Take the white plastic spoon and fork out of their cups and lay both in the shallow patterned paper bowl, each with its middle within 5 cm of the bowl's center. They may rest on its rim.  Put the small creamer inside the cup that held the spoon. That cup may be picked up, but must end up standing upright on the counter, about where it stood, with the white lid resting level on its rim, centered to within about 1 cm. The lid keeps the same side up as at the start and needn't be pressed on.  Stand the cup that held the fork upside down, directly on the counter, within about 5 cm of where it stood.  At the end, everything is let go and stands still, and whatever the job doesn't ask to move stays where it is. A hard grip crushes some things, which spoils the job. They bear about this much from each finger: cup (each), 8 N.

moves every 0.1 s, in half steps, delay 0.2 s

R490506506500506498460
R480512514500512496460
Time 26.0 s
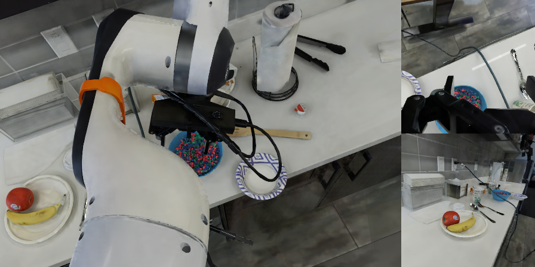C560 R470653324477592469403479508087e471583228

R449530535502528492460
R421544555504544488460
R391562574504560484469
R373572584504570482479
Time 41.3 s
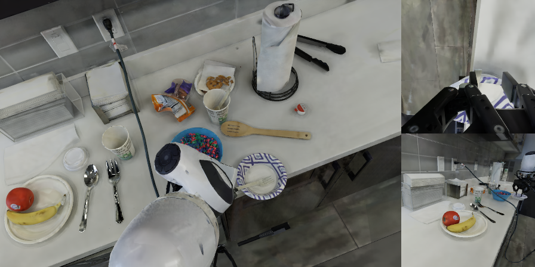C560 R495720331535592515464499593037e470584234

R498402628496494500500
R498420648494494500500
R500440662492494500500
R501456674490494500500
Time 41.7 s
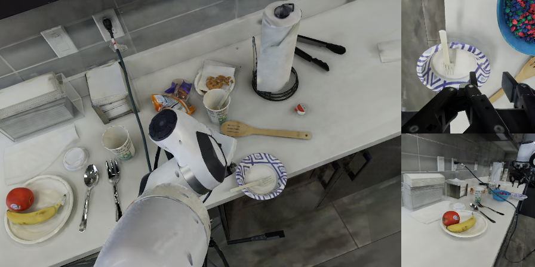C560 R495703347534592518463496593037e469584235

R501466680488496498500
R501470686488496498500
R501474688490496498500
R501474688490494500500
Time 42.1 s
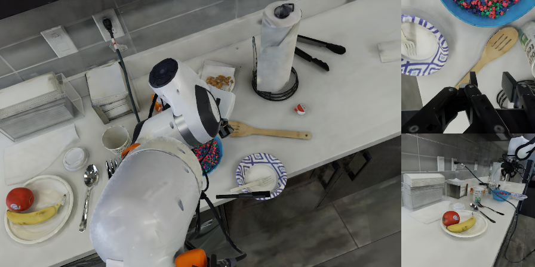C560 R494695371532593517462496593037e468589250

R503484670492496500500
R502494652492496498500
R504508610492496498500
R505516576492496498500
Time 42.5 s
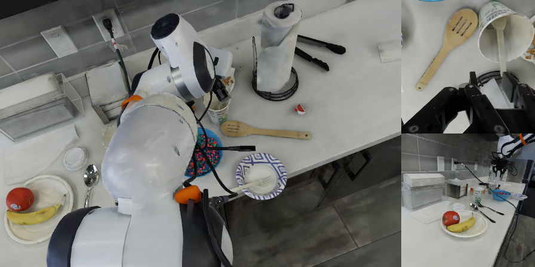C560 R494692395531594516461497592037e467599267

R507512544494498498500
R506502522494498498500
R506492510
R504486502
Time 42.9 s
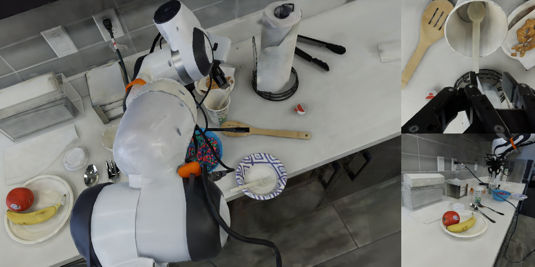C560 R494696405531594516461498592037e467607277

R504486498
R502488498
R502490498
R502496500
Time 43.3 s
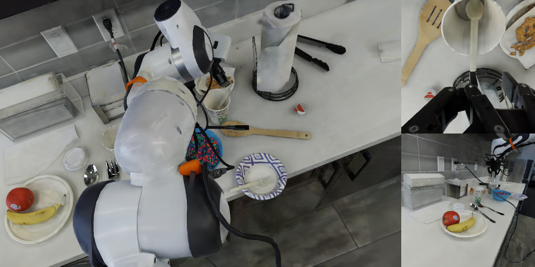C560 R494695405531594515460499592037e467608278

hold
hold
hold
hold
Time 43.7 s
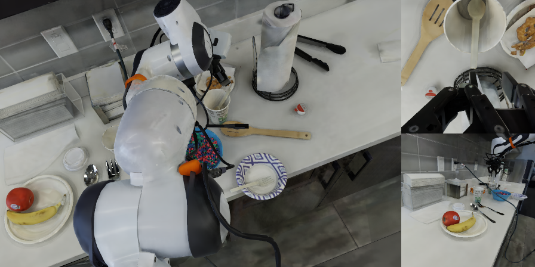C560 R494694405531594514460500592037e467608278

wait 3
R504508494500506500500
R508520490500512500500
R514536486500520500500
R518550484502526500500
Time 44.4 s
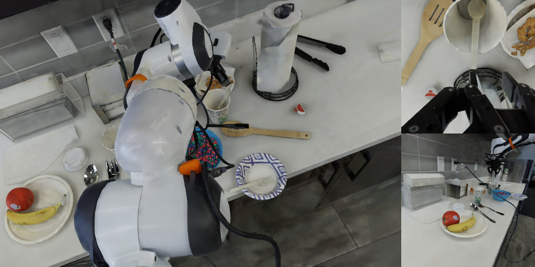C560 R495696405531594513461500592037e467609279

R518554486502526498500
R516552488502522498500
R514544492502516498500
R510534496504512498500
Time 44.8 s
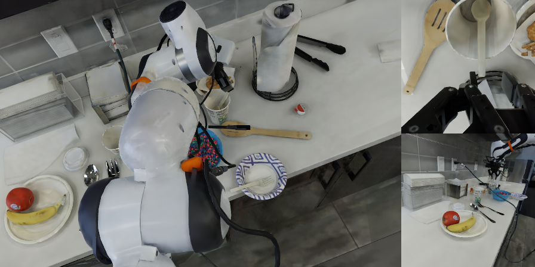C560 R497702403532594509470501595037e467611280

R506520500504508498500
R502510502506506498500
R500504504506504500500
R500502504506504500500
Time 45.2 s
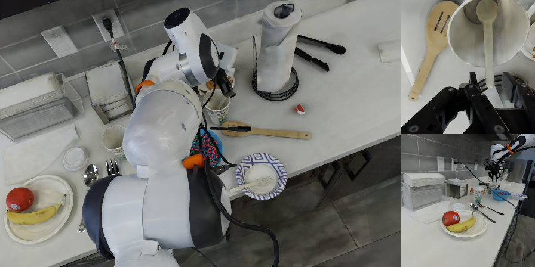C560 R499706402533594507473503596037e467612282

R500502502506504498464
R502502502506504498464
R500502500504502498466
R498504498502502498476
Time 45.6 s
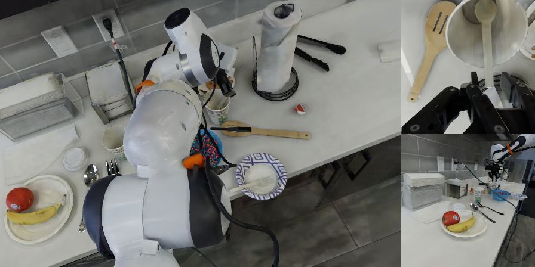C560 R499706403533594508474501597025e467612282

R498504496502500500485
R498502496500500500491
R500502494500500500491
R500502494500500500491
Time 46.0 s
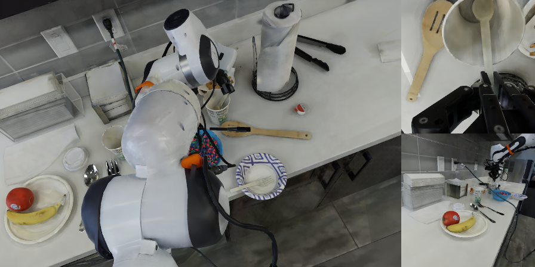C560 R499706403533594509474500597010e467612282

R498502494
R498502494
R498502494
R498502494
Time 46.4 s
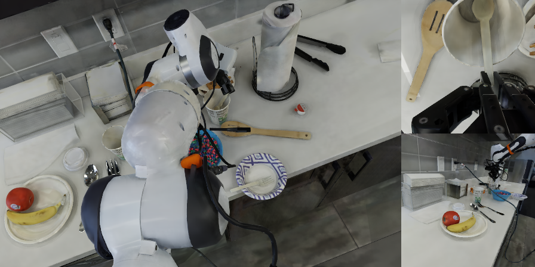C560 R499706403533594509475499597010e467612282

R500502494
R500502494
R500502496
R500502496
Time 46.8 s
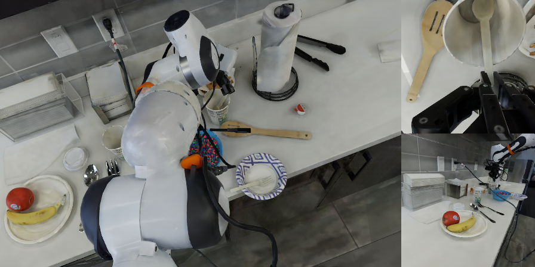C560 R499706403533594509475499597010e467612281

hold
hold
R500496502
R500496502
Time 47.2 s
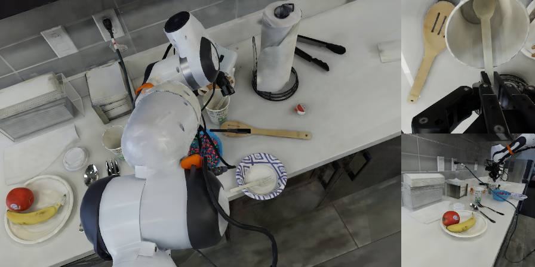C560 R499707402533594509474500597010e467612281

R500496502
R500496502
R502496502
R502496502
R502496502
R502496502
R502496502
R502496502
R502496500
R502496500
R502496500
R502496500
R500496500
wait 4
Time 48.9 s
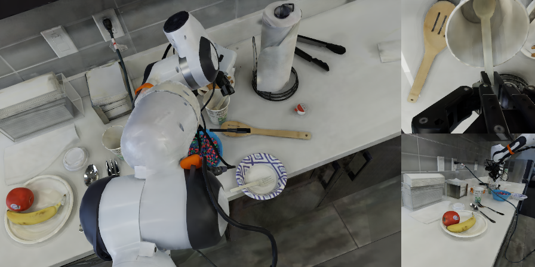C560 R499707402533594509474500597010e467612281

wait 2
R502484502
R506466504
R510426506
R516392508
R520366508
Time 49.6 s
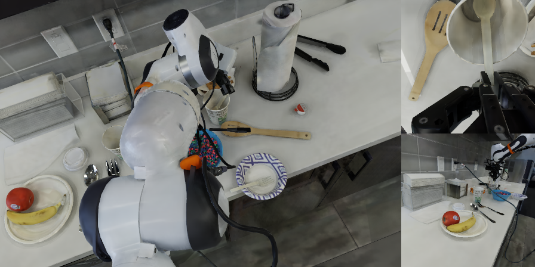C560 R499701402534594508475500597010e467610280

R520356510
R516370508
R512390508
R514432494496496512491
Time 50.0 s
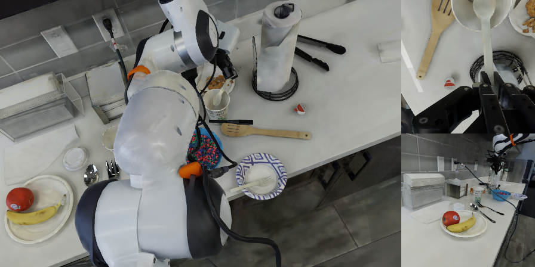C560 R503679402535593509476500597010e468607277

R518464480494494520491
R535504449493492534491
R553522423491492544491
R500500500500500500491
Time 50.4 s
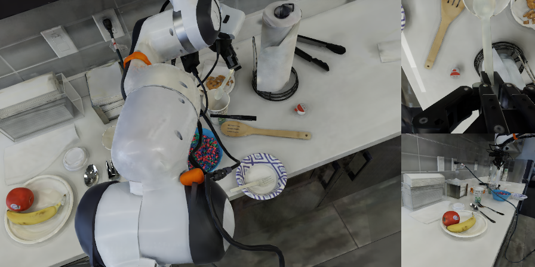C560 R506676399532595505476503597010e469606276

R500500500500500500491
R478496516502500492491
R470504514
R488504510
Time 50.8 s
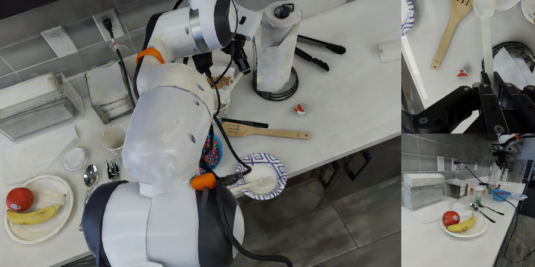C560 R508676397529596504476504597010e471605275

R500504508
R504504508
R504504508
R510510498500500504491
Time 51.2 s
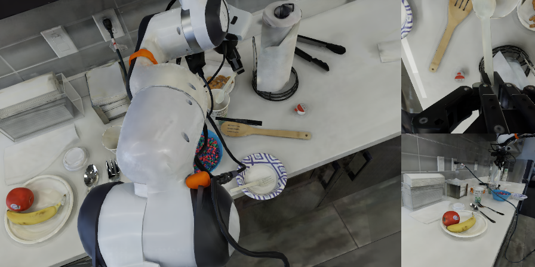C560 R506676397530595504475504597010e470605275

R518516486498498508491
R535532451494496524491
R547548421491494540491
R560560385487490554491
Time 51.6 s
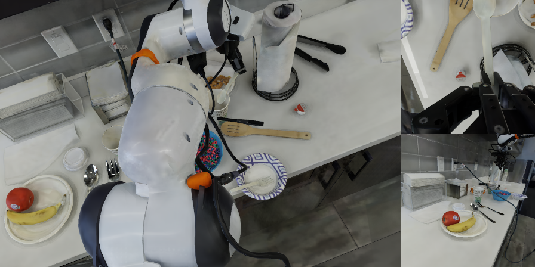C560 R510678395526597502476505597010e473605274

R566562361487488564491
R562564349487486568491
R554568349487486568491
R544576359489486564491
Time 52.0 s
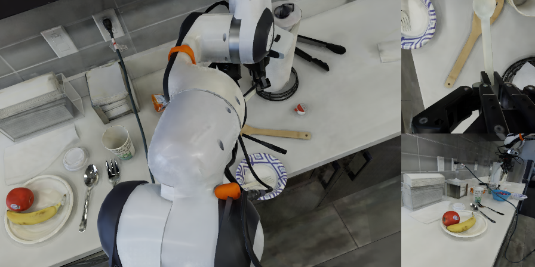C560 R522687379502600494473506596010e480603271

R536586373491488562491
R526596398495490554491
R523606420497492546491
R513610448499494536491
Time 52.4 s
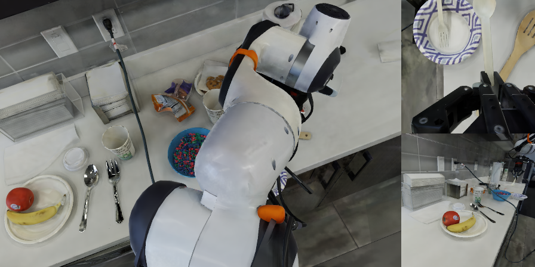C560 R532699357473595485467505594010e490604269

R504610468500494528491
R494588488502496518491
R488564500504496512491
R488534510506498508491
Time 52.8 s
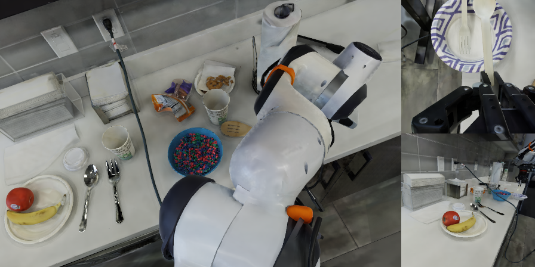C560 R535715348460590481464504593010e496608271

R492514516508500504491
R496504518510502504491
R498504516510502502491
R500504516510502502491
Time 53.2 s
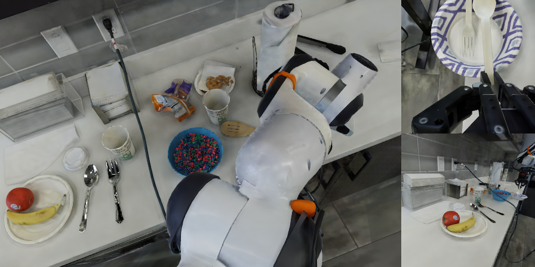C560 R534719348458589479463504593010e497611273

R498504514510502502491
R498502510508500504491
R498504504
R498504498
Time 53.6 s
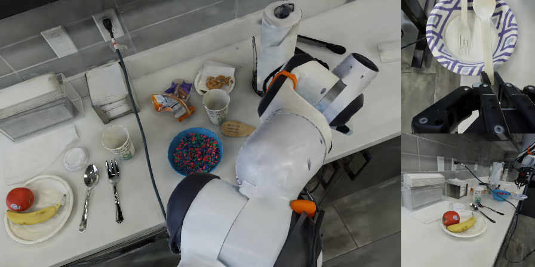C560 R534719350458589483463501593010e497611272

R498504498
R498502498
hold
hold
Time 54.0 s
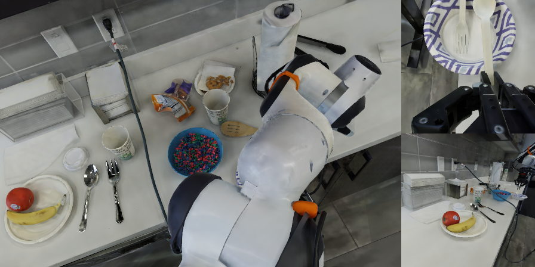C560 R534719350457589483463499593010e498611272

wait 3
R504510496
R508520494498502500491
R510532492
R510542494
R508544496
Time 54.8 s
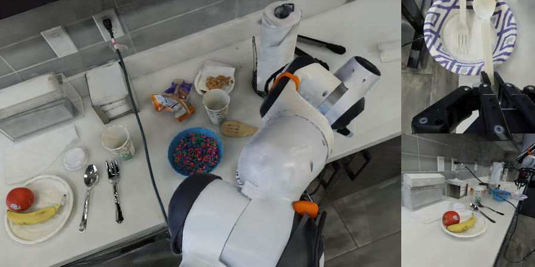C560 R534721349457589483464500593010e498611273

R506540500
R504528502
R502516502
R502508504498498500527
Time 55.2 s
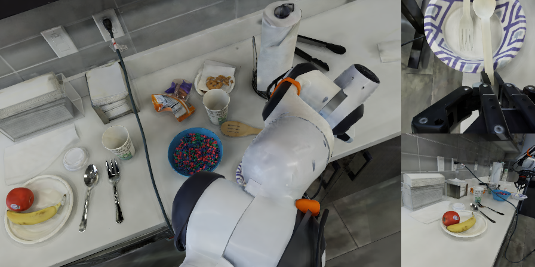C560 R535726348457589483464500593010e499613273

R502504504500498500527
R502504504500498500526
R502504504500500500517
R502504504498500500508
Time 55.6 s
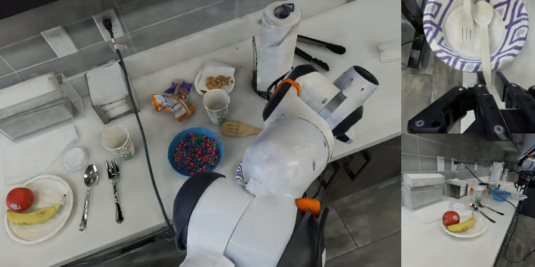C560 R535727348457589483464500593028e499613274

R502504504
R502502504
R504500504
R502498504
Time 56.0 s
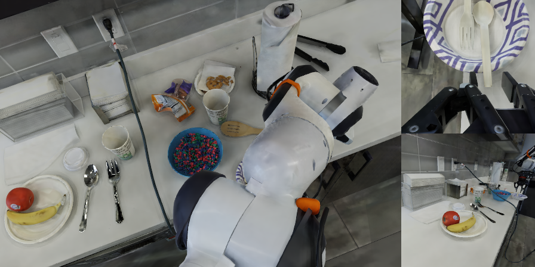C560 R535727348457588483464500593036e499613274

hold
hold
hold
R498480496
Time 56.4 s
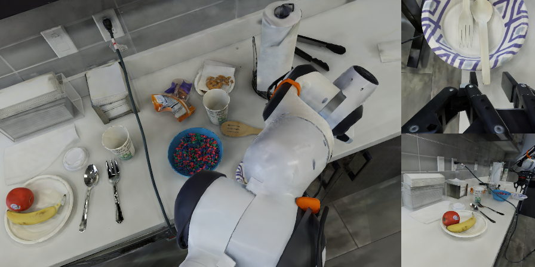C560 R536727349457589483463500593036e499614274

R500464496
R504444508502494498500
R508430518506488494500
R521434546516466486500
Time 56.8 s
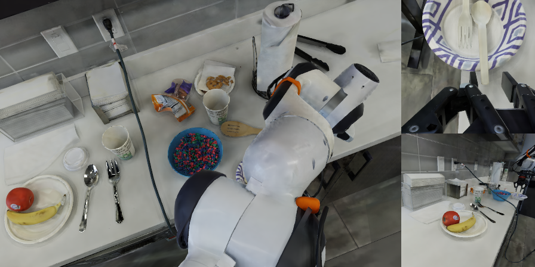C560 R536725350456588482463500593036e499614275

R533442570526446478500
R545466591534426471516
R554488611538416467516
R562510625541410465513
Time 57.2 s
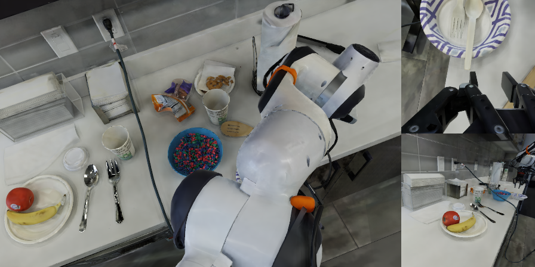C560 R539715359466593485445493583039e498614276

R566526633541408465505
R568534633541410465500
R568534629539412465500
R562528613536424469500
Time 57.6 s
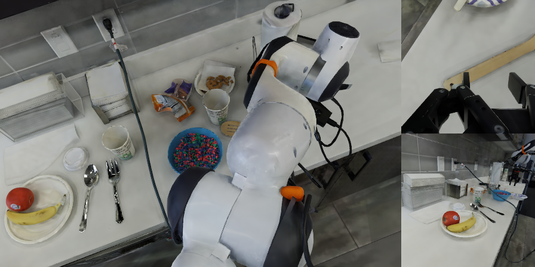C560 R545716378486599496413490549053e497619280

R555522597530434474500
R543512573524450480500
R537506555518464484500
R529500534512476490500
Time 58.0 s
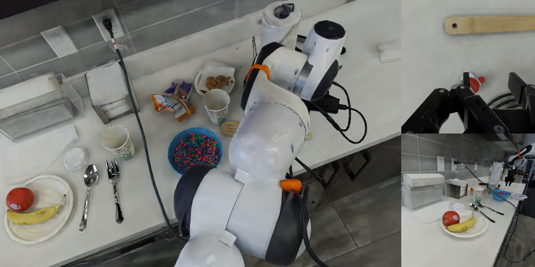C560 R551721393497600508401496516053e498625283

R522496522508486492500
R518494514506490494500
R516494512506494494500
R514494510506494494500
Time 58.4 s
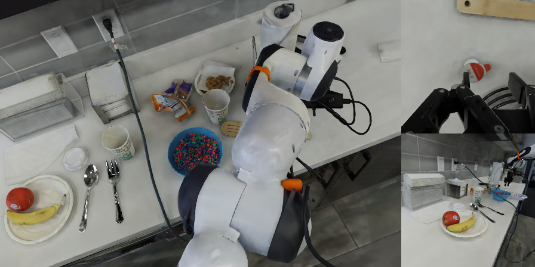C560 R553722396499599511400498509053e499628284

R514494510504494494500
R512496506504496496500
R508498504
R504500502
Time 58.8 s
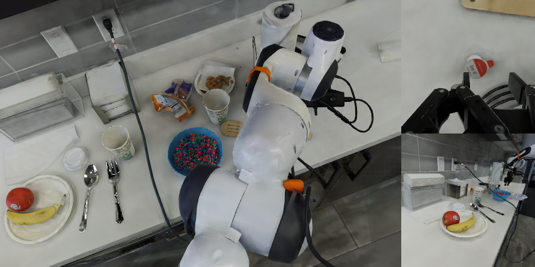C560 R555721397501599513400500506053e499628284

hold
hold
hold
hold
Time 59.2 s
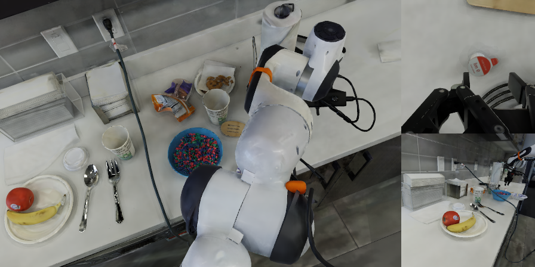C560 R555721397501599514400500506053e500629284

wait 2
R502514500
R506526502
R508544506
R512556508
R514556508
R514550510
R512538510
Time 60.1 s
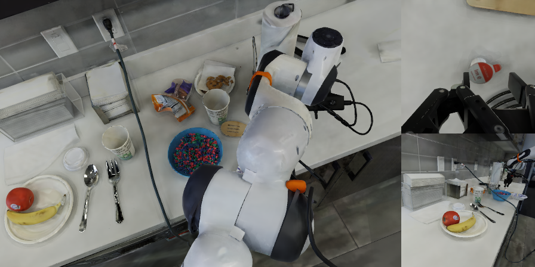C560 R556729397501599513400500506053e500632286

R510528512
R508514510
R506504510
R506498508
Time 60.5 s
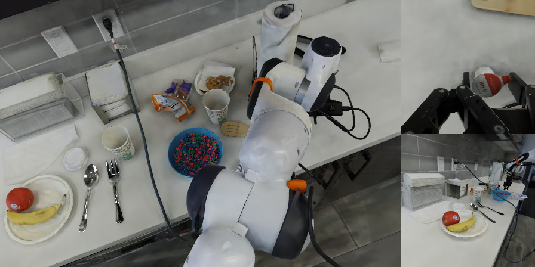C560 R556734398501599513400500506053e501635287

R506496508
R504496506500500500460
R504498506500500500460
R504500504500500500460
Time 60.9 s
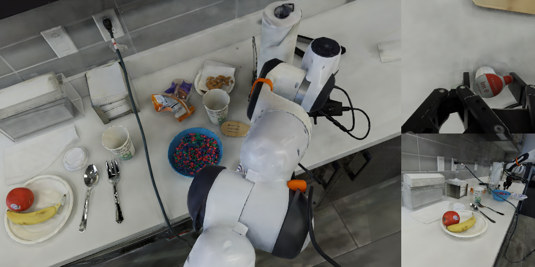C560 R557734398501599513400501506050e501635287

R502500502500500502460
R502500500498500502469
R500500498498500502473
R498500496498500502473
